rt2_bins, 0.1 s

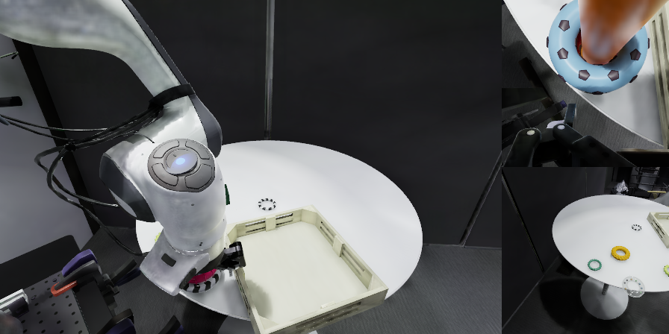R 365 -165 80, 19 27 -94, 85 -52 2, 88. Camera 185 -484 536, 60 63 -49, 72 -69 0

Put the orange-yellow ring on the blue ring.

0 140 125 129 128 127 129 0
